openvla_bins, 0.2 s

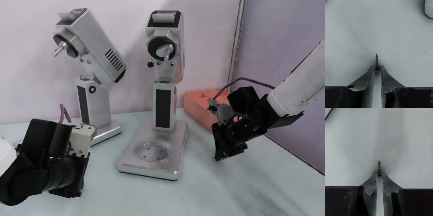R 176 149 640, -32 43 85, 90 -14 41, 6. L -211 190 519, 4 22 97, 98 20 -8, 7. Camera 399, 2 -92 -38

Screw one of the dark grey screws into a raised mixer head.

128 129 128 128 127 128 0 128 129 128 127 128 128 0
